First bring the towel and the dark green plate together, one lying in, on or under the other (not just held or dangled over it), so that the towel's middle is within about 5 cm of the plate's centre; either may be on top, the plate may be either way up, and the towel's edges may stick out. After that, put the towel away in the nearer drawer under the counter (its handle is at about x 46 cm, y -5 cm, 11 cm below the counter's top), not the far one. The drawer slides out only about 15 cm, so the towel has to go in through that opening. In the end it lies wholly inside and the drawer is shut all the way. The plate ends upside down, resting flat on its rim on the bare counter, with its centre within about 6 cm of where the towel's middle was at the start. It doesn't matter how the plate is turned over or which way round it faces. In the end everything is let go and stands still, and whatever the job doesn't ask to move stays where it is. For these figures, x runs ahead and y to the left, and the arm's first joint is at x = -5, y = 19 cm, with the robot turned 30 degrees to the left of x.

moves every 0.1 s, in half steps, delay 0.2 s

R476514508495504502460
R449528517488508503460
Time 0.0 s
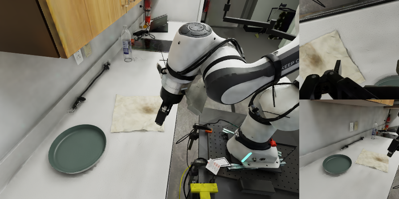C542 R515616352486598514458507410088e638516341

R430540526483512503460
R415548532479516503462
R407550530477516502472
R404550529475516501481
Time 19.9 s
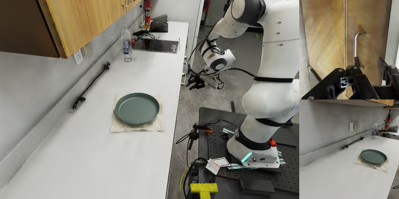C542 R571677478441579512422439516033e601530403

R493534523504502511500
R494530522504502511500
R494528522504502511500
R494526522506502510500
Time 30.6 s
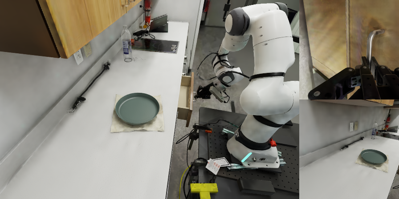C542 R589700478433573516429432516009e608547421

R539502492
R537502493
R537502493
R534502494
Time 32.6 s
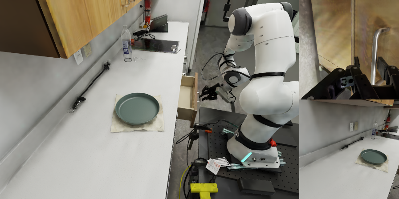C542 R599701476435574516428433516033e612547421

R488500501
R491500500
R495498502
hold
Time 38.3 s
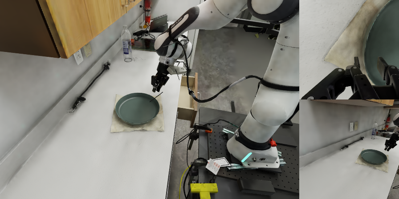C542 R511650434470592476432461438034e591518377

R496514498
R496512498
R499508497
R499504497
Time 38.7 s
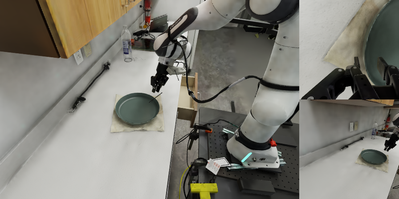C542 R511651434470592475432461438034e590519378

hold
hold
R504496500
R504496500
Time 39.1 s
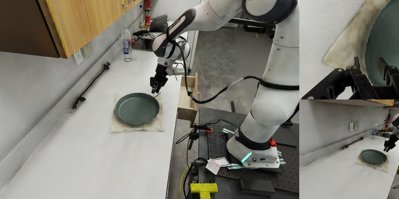C542 R510653434471592473432461438034e589520379

R504498500
R504498500
R504498500
R503498499
R503498499
R503498499
R501498498
R502498496
R502498496
R502498496
R501498498
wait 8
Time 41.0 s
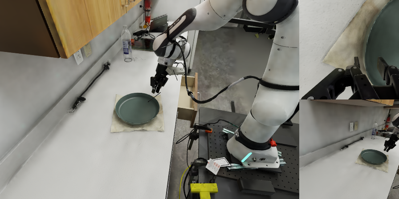C542 R511652434471592473432460438034e589520379

R494518495
R488532492
R486538491
R482544496
R479546498
R476546499
R477536502
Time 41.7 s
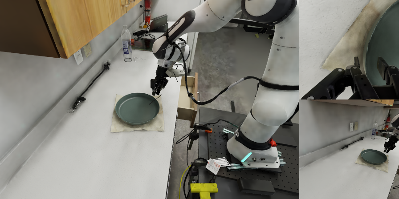C542 R511655432473592472432461438034e588520379

R477532502
R476530504502502505500
R474530503502502505500
R474532503502502505500
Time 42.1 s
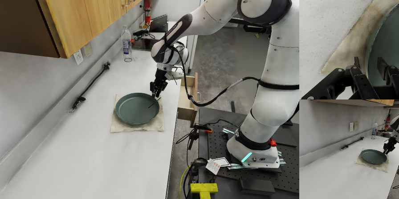C542 R510659431474592472432462438034e586521381

R474534503502502505500
R476528504502502505500
R478524505502502505500
R479518507502502505500
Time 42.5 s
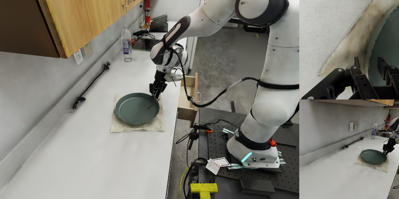C542 R510661430474593473431462438034e585522381

R480514508502502505500
R480514508502502505500
R480514508502502505500
R483514507
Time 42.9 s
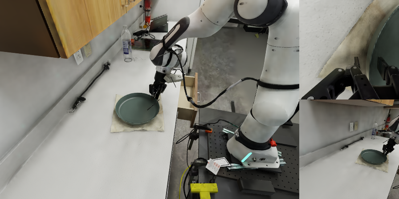C542 R509662430473593473431462438034e584522382

R486510506
R490506506
R494502504
hold
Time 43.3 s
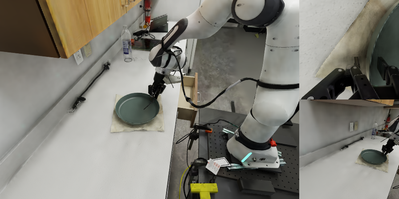C542 R507664430472592474432461438034e583523383

hold
R503496499
R503496499
R503496499
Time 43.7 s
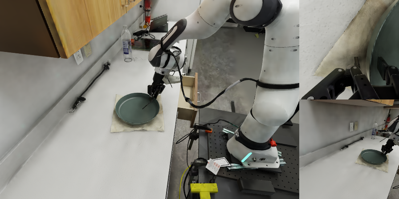C542 R507664431471592474432461438034e583524383

R503498499
R503498499
R503498499
R503498499
R503498499
R503498499
R503498499
R503498499
R502498496
R502498496
R502498496500500500467
R501498498500500500467
R503498499500500500470
R503498499500500500480
R503498499500500500490
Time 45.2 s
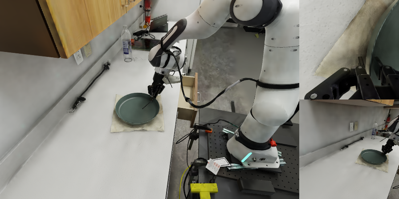C542 R507664431471592474432461438016e583524383

hold
hold
hold
hold
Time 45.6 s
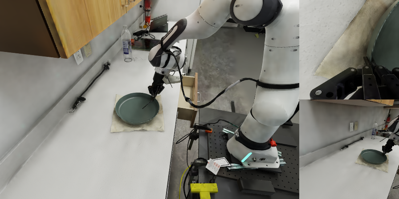C542 R507664431471592474432461438003e583524383

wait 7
R499468497
R498438495
R496418480
R500408469
R497428443
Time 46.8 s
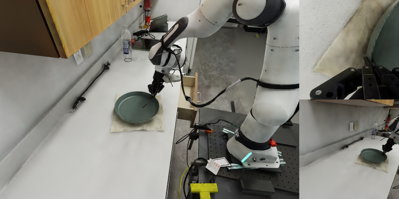C542 R506660431470592474433460438003e585522381

R493452419498502495497
R495476420498502495497
R493492414499502493497
R490500415501504494497
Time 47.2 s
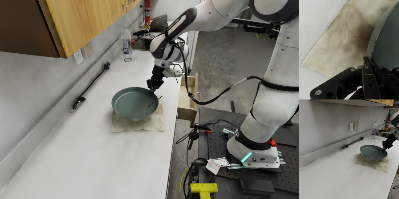C542 R504649424469591473434459437003e590518375

R485502417502506496497
R481500411502508496497
R479498407501508498497
R477496411501508498497
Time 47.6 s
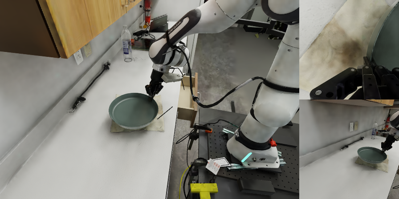C542 R503649411471592472434460436003e592516369

R477496411500508500497
R475496410500508500497
R476496413500508500497
R475494410502508501497
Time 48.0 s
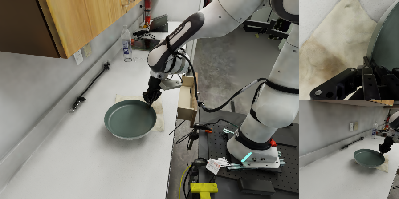C542 R500649397472592472434461436003e593515365

R475494410502508501497
R475494410500508500497
R475494410500508500497
R473494409500508500497
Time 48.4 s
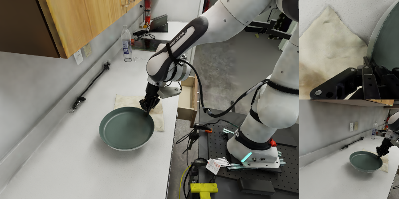C542 R497649383472592473434461436003e594514361

R474494412500508500497
R473498409500508500497
R472502406500508500497
R475502423499508502497
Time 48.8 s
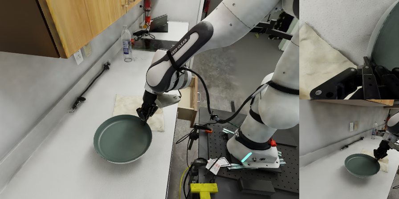C542 R494649370472592473434461436003e594514357

R477518438499508502497
R478534449499508502497
R481550466498508499497
R482560478498508499497
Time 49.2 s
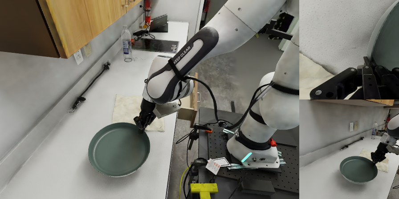C542 R492650358472592473434461436003e593514355

R482560487498506499497
R481546493
R477538493
R472532493
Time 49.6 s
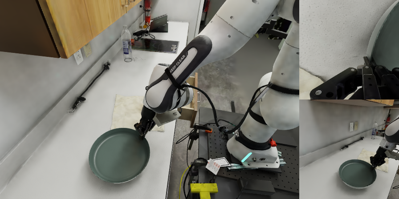C542 R493657355472592474432462437003e589515356

R470528492
R471528490
R473528491
R473528491
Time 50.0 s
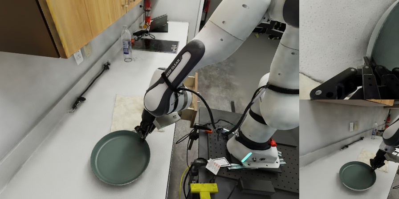C542 R493661355472592474432462438003e585517358

R475528492
R474522494
R474516494
R473510496
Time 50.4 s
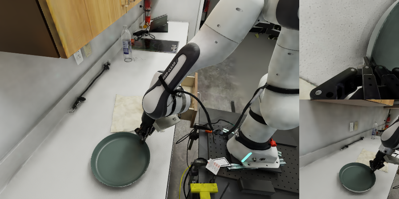C542 R493664355472592474432462437003e582518359

R475508497
R475506497
R478508496
R479508497
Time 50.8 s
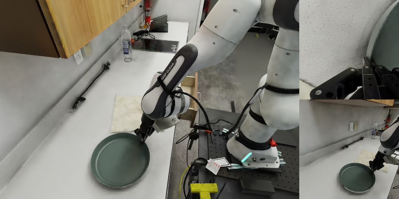C542 R492664355472592474432462438003e581518359

R487508496
R492506498
hold
hold
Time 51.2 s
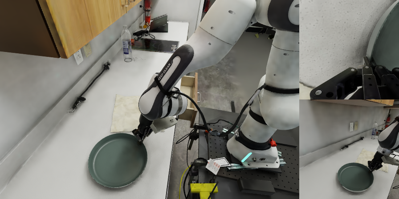C542 R490665354471592474432461438003e579519360

R504498497
R505498498
R504498500
R504498502
R504498502
R504498502
R504498502
R504498502
R504498502
R504498502
R504498502
R504498502
R504498502
R504498502
R504498502500500500537
R504498502500500500537
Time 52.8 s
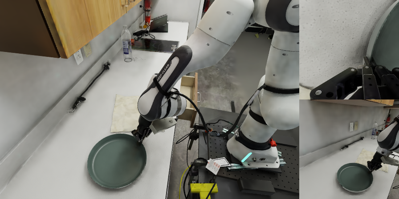C542 R489666354471592474432461438003e578520360

R502498501500500500534
R503500499500500500525
R501502498498500499516
R501502498498500499506
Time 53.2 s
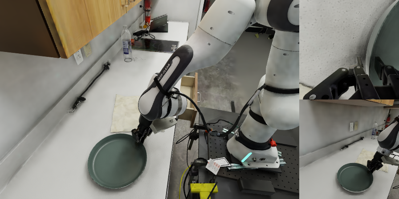C542 R490665354471592474432461438029e579520360

hold
hold
hold
hold
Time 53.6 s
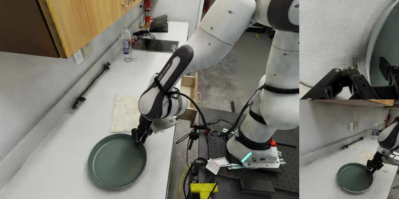C542 R490665355471592474432461438040e579519360

hold
hold
hold
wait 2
R508468511
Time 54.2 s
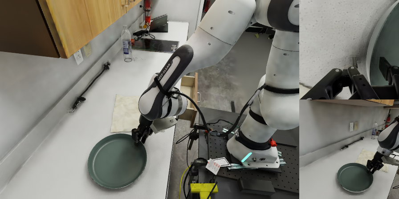C542 R490665354471592474432461438040e580519360

R517434520
R532420544504506497500
R545416562505512494500
R558442577508520488500
R563468586508526484500
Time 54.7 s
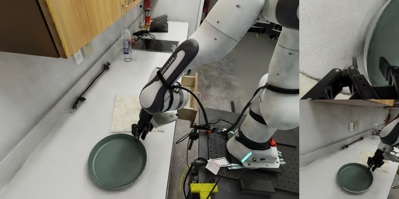C542 R490659358471592473431460439040e584517359

R558490586509528482500
R553502588509530482500
R548506588509530482500
R546506585507528481500
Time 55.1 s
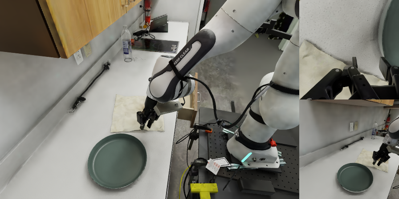C542 R497654370473594479423466447040e594514357

R545504586507530481500
R544504588509530482500
R542502587509530482500
R542502587509530482500
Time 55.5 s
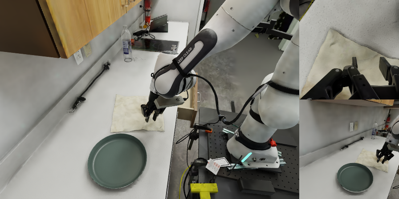C542 R504655383479597485413475458040e595514359

R539502588509530482500
R536502586508528484500
R533502587508528484500
R530504588508530484500
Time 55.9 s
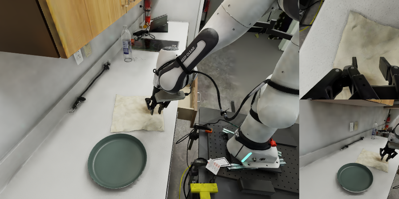C542 R511656396485599491406483470040e596514362

R525506586508528484500
R515508565506520487500
R510510556505518489500
R508510548505516489500
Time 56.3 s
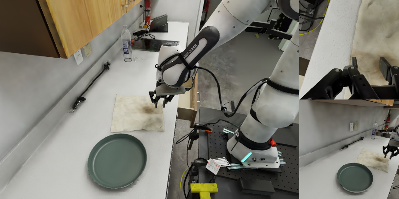C542 R517656408491599495402490483040e596514364

R507510546505514489500
R505510545505512489500
R503510539504510491500
R500510536504508491500
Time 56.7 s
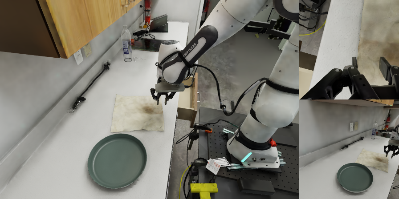C542 R519656414495600497401494490040e596514366

R500510531504508493500
R499508530505508494500
R499508529505508494500
R500508527505506494500
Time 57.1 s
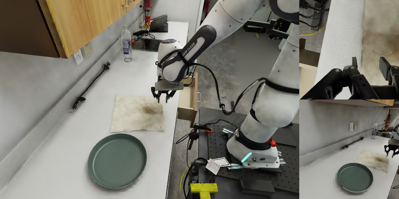C542 R521657418497600498400497495040e595515367

R498508521504504493500
R496508518503502495500
R495506515
R493506514
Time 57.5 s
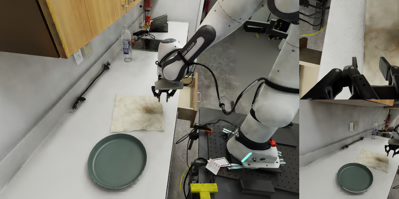C542 R522657420498600498400498497040e595515368

R494506513
R494506513
R493508510
R495506506
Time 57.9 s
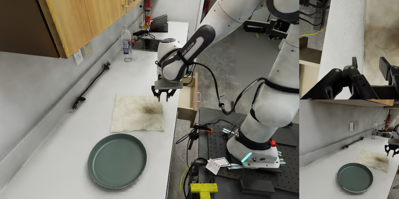C542 R522657421499600499400499497040e594515369

R496504503
hold
hold
R500498496
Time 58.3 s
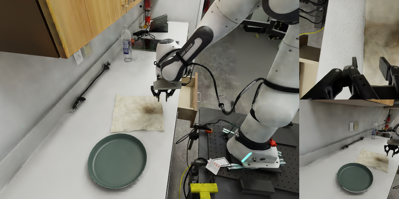C542 R521658422500600500400500498040e593516370

R500498496
R500498496
hold
hold
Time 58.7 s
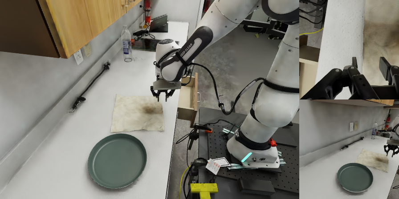C542 R521658422500600500400500498040e592516370

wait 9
R503504499
R503510499
R503516499
R500520500
R496524503
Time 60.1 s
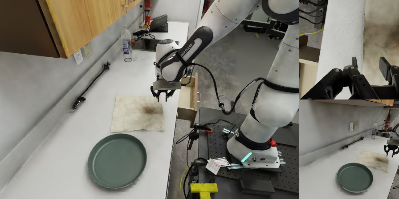C542 R521658422500600499400500498040e592516370

R494528504
R493532505
R492534507
R490536506
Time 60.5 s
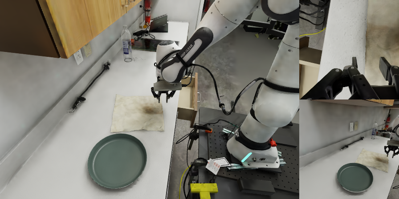C542 R522659421501600499400501498040e592516370

R489536508
R489536508
R489532508
R491532509
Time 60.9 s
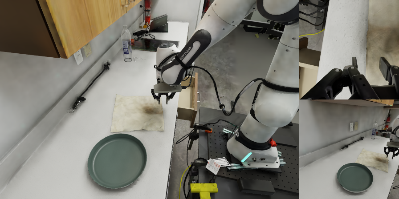C542 R522662421501600499400501498040e590517372

R491532509
R491532509
R491534509
R491534509
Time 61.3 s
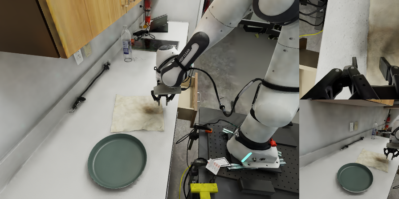C542 R522665421501600499400501497040e589518373

R491532509
R491534509
R491534509
R490532511
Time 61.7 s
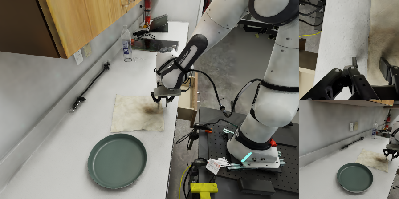C542 R522667421501600499400501497040e587519374

R490534511
R493538510
R493540510
R500500500
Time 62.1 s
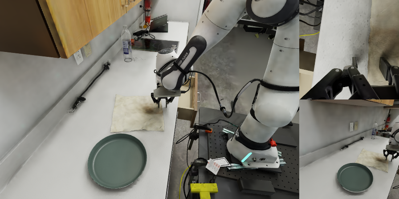C542 R522669421500600499400500497040e586519375

R500500500
hold
hold
R503506499500500500460
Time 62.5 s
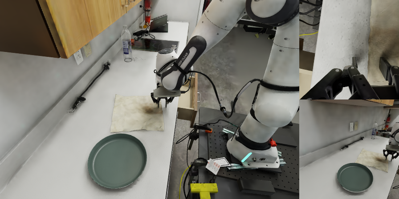C542 R521669421500600499400500497040e586519375

R503510499501502498460
R503510499501502498463
R504512497501502498473
R504512497499500497483
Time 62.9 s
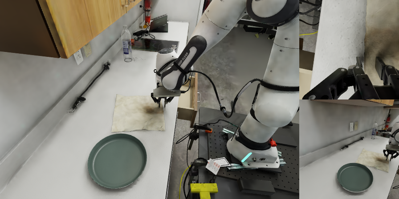C542 R521668421500600500400500498022e587519375

R504514497499500497492
R503514499498500499492
R503514499498500499492
R503512499
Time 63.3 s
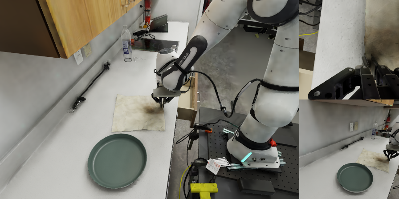C542 R521668421500600500400500498009e587519375

R500512500
R500512500
R500510500
R500510500
R500510500
R504490511
R508468520
R516450532
R521434544
R527432564501500503492
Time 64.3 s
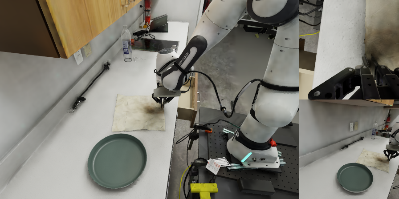C542 R522668421501600500400501499009e587519374

R532438580501502503492
R536448586501504503492
R538458592
R537464594498504504492
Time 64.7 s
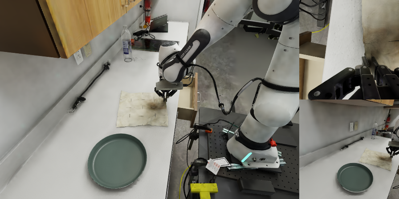C542 R527662430502600500400502502009e591517374

R537466594
R523472571
R520474572498502504492
R519476576498504504492
